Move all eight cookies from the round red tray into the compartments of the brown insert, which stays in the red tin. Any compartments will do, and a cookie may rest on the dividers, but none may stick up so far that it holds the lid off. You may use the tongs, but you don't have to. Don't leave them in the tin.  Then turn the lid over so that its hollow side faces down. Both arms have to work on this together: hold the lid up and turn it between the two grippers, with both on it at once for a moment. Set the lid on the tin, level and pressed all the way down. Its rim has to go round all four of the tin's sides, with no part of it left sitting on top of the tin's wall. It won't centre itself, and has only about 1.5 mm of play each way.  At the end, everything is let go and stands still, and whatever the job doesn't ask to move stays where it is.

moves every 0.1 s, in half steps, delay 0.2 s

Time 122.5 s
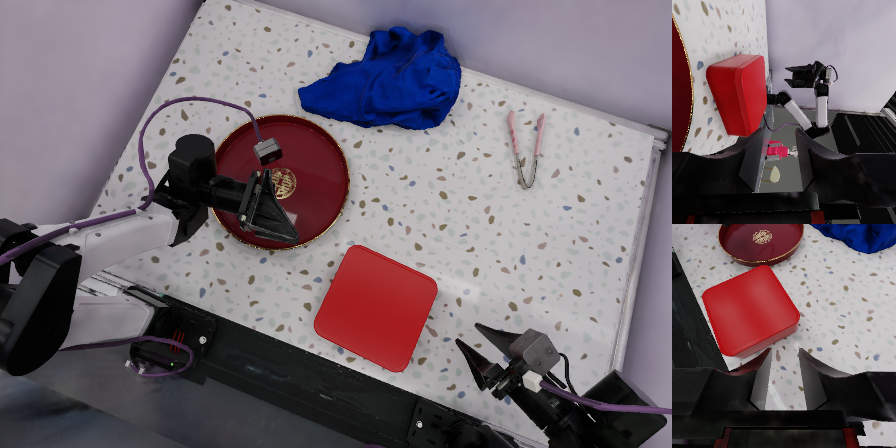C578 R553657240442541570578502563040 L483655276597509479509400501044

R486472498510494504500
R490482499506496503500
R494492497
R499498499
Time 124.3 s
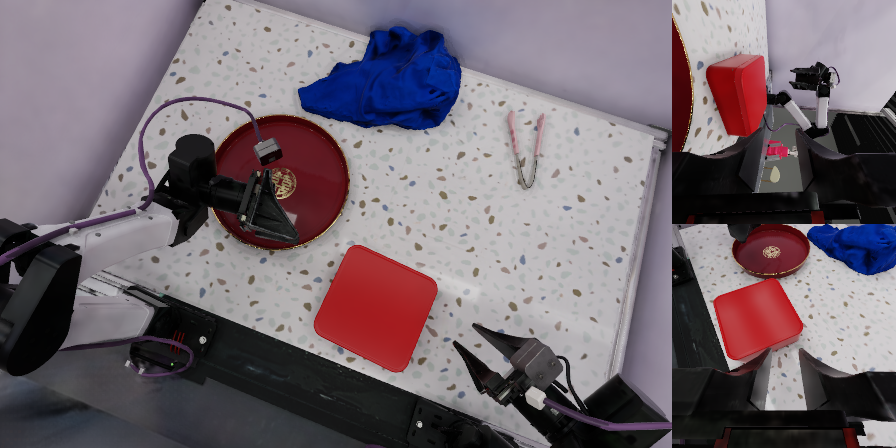C578 R550652240438536570574499567040 L483655276597509479509400501044

hold
hold
hold
hold
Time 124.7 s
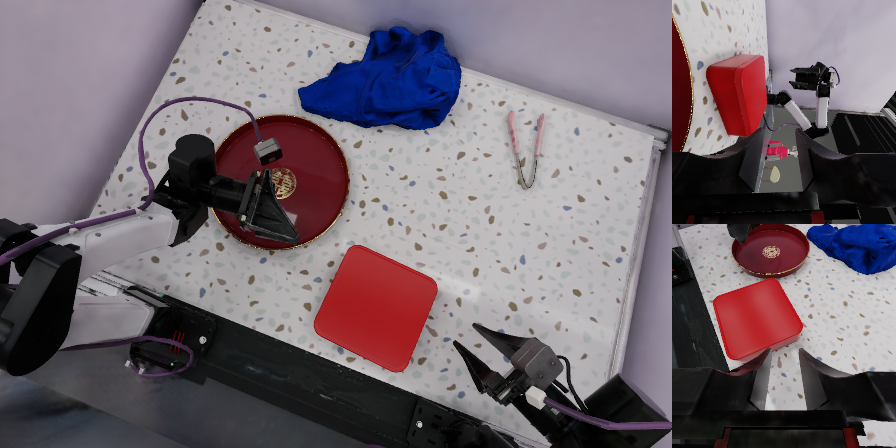C578 R550652240438536570574499567040 L483655276597509479509400501044

done
